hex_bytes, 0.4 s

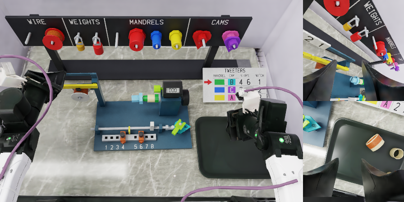R 304 760 297, -18 76 62, 96 -1 29, 47. L -278 640 411, 7 15 99, 64 -76 7, 52. Camera 951, 2 89 46, 100 -3 0

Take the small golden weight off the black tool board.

800800800800800800782898A0A98A90E763E8D64C
